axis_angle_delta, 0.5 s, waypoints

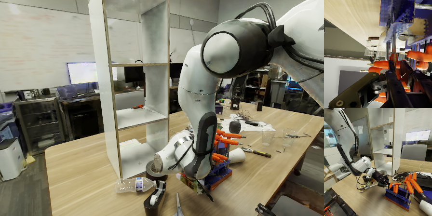R 488 -169 138, -3 -93 -36, 100 0 -8, 11. Camera 75 429 627, 78 -55 -29, -58 -81 -1

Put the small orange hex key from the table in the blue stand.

position: 0.1 -0.5 -0.7; rotation: 1.00 -0.08 -0.01 2.3; gripper: 0.0
